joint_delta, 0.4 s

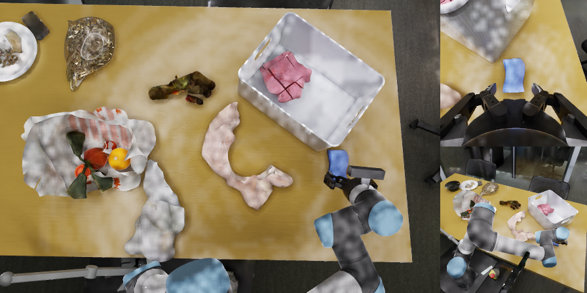R joints -239 -61 87 -128 -67 -60, 560 -486 56, 43 3 -90, 7 -100 0, 85. Camera 420 -98 1050, 17 2 -99, 16 -99 1

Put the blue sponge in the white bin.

R513532498464498511501
